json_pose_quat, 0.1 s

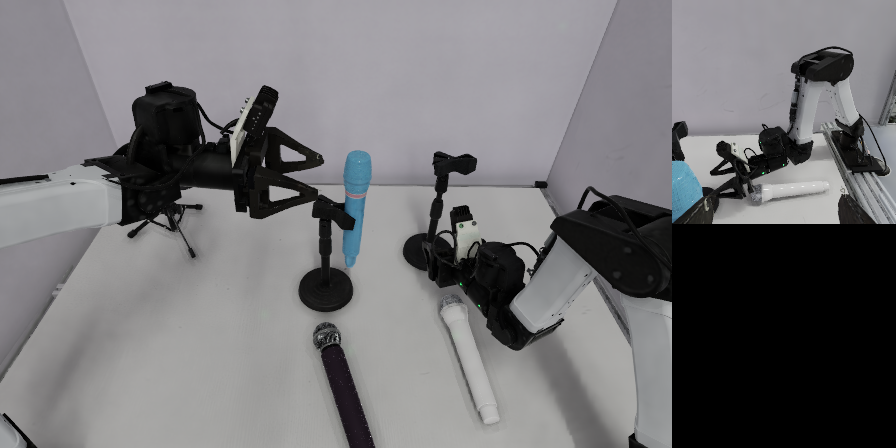R 448 -208 90, 95 26 -17, -27 96 -2, 69. L 288 39 362, -5 -100 -6, -100 5 0, 76. Camera -182 8 680, 76 0 -65, 0 -100 1
{"right": {"position": [0.448, -0.208, 0.090], "rotation": [0.639, -0.109, 0.757, 0.081], "gripper": 0.069}, "left": {"position": [0.288, 0.039, 0.362], "rotation": [0.494, 0.502, -0.529, 0.473], "gripper": 0.076}}

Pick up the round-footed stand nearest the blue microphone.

{"right": {"position": [0.463, -0.220, 0.087], "rotation": [0.655, -0.104, 0.743, 0.090], "gripper": 0.070}, "left": {"position": [0.289, 0.036, 0.350], "rotation": [0.497, 0.512, -0.527, 0.462], "gripper": 0.077}}
